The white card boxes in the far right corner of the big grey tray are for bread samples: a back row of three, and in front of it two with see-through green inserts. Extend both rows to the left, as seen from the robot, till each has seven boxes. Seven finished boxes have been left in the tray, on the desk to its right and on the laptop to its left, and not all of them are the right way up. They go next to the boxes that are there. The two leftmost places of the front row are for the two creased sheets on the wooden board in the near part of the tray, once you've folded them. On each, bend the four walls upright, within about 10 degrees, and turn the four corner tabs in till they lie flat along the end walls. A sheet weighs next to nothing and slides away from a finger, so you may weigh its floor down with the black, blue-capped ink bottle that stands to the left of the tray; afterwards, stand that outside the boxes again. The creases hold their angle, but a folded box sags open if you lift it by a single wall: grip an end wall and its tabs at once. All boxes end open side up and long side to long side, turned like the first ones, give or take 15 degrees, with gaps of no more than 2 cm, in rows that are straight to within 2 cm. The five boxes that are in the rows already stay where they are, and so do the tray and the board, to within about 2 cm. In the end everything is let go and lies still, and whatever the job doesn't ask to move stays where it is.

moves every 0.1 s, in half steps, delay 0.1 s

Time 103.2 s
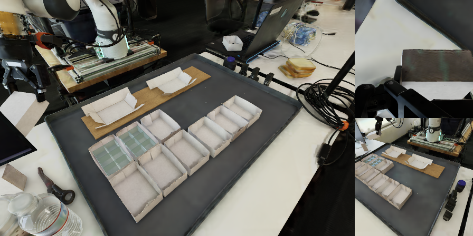C546 R394581349495594466598499482084e409448456

R665472570555506490490
R662476568556506491490
R662480565556508491490
R663484563558508490490
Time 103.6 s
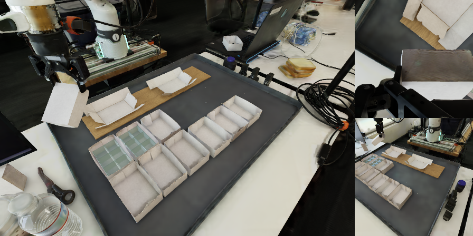C546 R421579359501600493598498481084e414447460

R666488558558508490490
R667494553560508490490
R667496550560508490490
R667498548562508491490
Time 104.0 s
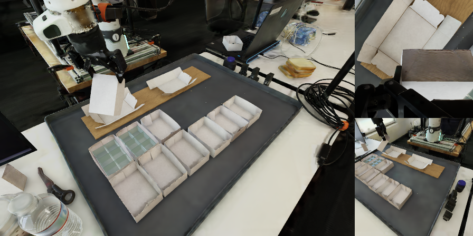C546 R448576369507598520598497481084e418449455

R668498546560506492490
R670496545560506492490
R671494543562506494490
R669492542562506494490
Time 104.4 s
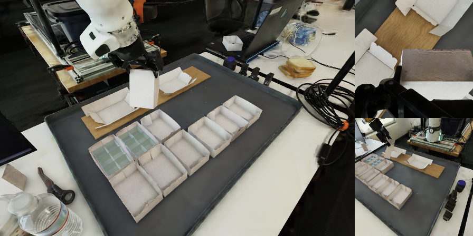C546 R475575377513588547598496480084e422456441

R669492542562506494490e557612385
R655492537558504495490e561616396
R643494532555504498490
R603510520544502502490
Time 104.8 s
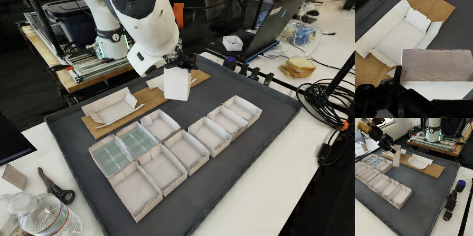C546 R501574385519570569597495478084e429469427

R573522512534502504490
R536546502522502506490
R511560497515504508490
R497562497512504508490
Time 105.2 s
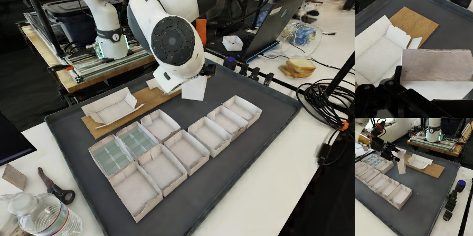C546 R514580388520560578597496478084e435482419

R493562496506502508490
R491550495503502508490
R491540495500500508490
R490524493498500509490
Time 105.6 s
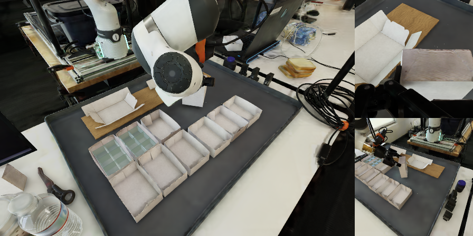C546 R514588388522556580597497476084e436488415

R488514492498500509490
R488508492498498509490
R487506494498498509490
R487506496498498509490
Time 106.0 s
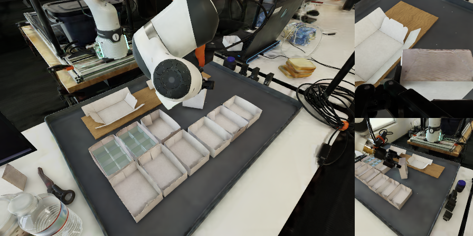C546 R515590388522556580597497476084e436490414

R486506498498498509490
R487504499498498509490
R490502499499498507490
R493498502
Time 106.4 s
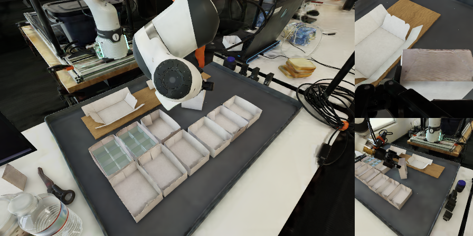C546 R514591387521557580597498476084e437490414

R496494502
R495494503
R495494503
R496494502
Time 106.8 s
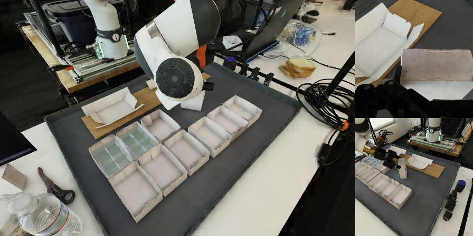C546 R514591387519558579597500477084e437490415

R497496503
R499496501
hold
hold
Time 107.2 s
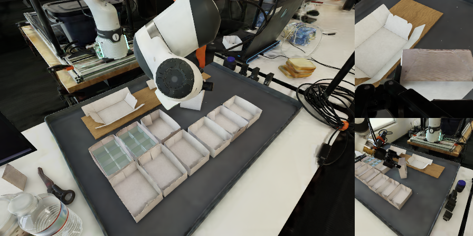C546 R513591387519557580597500477084e437490415

hold
R500498500500500500514
hold
hold
hold
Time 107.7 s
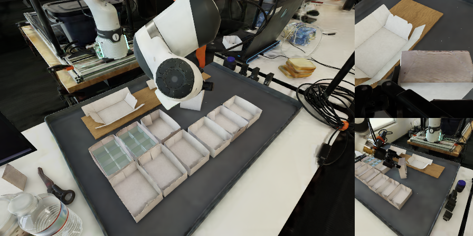C546 R513591387519557580597500477088e437490415

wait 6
R499486501
R499472501
R500444500
R501422501
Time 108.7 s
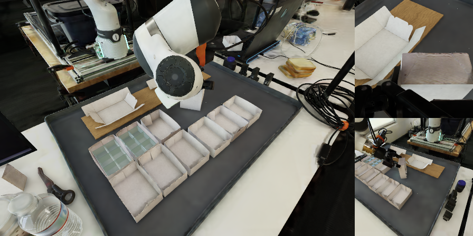C546 R513589387518557580597501477088e437489415

R504430504492502500500
R509444505482504502500
R514472518458504508491
R518498524436502512491
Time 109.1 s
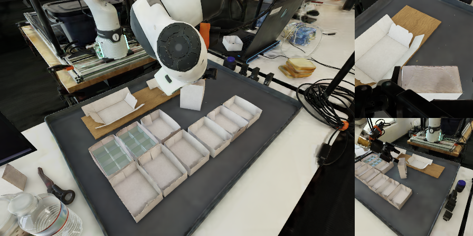C546 R514579386518562577597501477087e437482419

R519512536412500520485
R518514546397498525492
R513510552387498527485
R504506552384500528491
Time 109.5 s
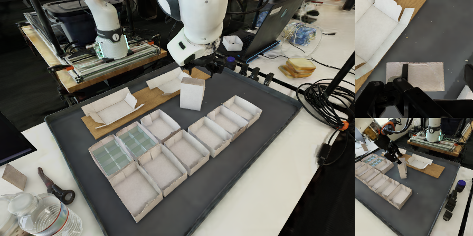C546 R520581387510589545597501477070e439467434

R498504547384500525485
R495506541396498520491
R498504533424498510494
R504508528431496508491
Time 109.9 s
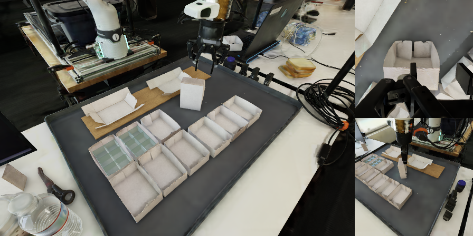C546 R522581393493599488597504476053e441454455

R505506515448498504491
R517506518434496508494
R525514526423496511494
R529524534409496518494
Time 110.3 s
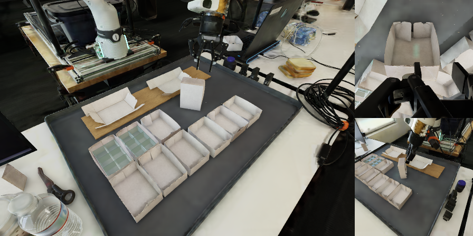C546 R522581394487588455597502475044e444453461

R533550538423496517495
R536574535440496513500
R529570515465496509500
R524556500482498505500
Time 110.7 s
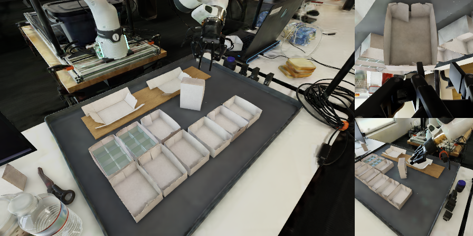C546 R524584400481562424597499476038e454457464

R518536492495498503500
R515522495
R514516502
R512518508
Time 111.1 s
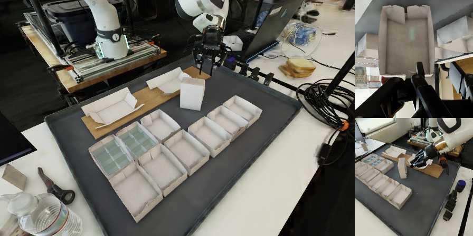C546 R525588398480557420597498475038e460461463

R509520511502496504500
R508518510502496504500
R505512507
R503504503
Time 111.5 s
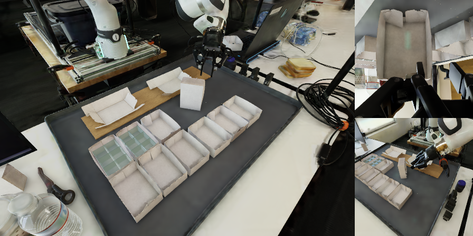C546 R526590399481557420597499476038e461462463

hold
R501496499
R499496499
hold
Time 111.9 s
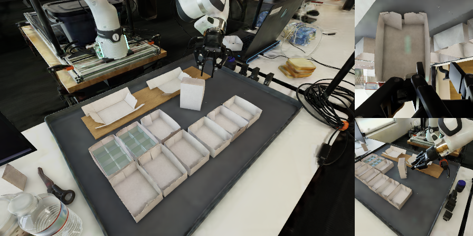C546 R527590399481557420597500477038e462463463

hold
R497498500
R497498500
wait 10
R495506490
R492514479
R487530461
R484544446
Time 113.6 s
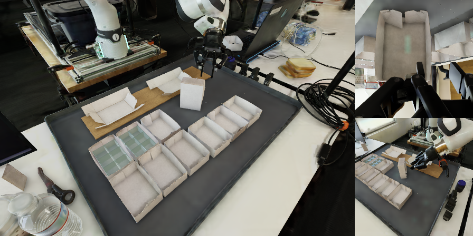C546 R526590397481556420597500477038e462463462

R484558440
R490568440
R497562449504500496500
R505556459505500494500
